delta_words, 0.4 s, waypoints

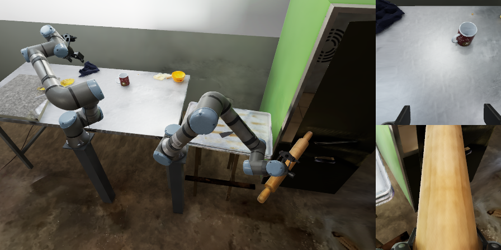R 563 1116 750, 50 73 47, 73 -6 -68, 65. L -776 797 1435, 10 88 46, 99 -3 -15, 88. Camera 1210, 0 71 71, 100 0 0

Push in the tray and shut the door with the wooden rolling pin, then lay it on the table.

R right 8 up 13 away 35 tipaway 1 ccw 2 close 40
